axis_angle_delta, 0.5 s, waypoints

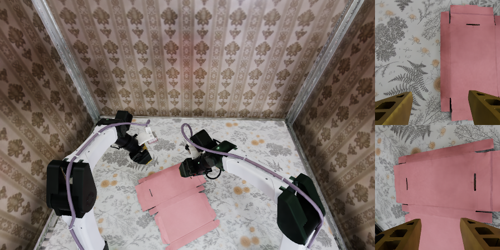R 315 15 142, 16 48 -86, 40 -83 -39, 40. L 394 196 140, 13 -49 -86, -87 -47 14, 56. Camera -81 7 856, 67 2 -74, 3 -100 0

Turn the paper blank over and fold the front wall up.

right position: -0.6 0.5 0.1; rotation: -0.01 0.97 0.26 2.2; gripper: 4.0
left position: -0.7 -0.7 0.2; rotation: -0.51 0.70 -0.50 3.6; gripper: 5.6
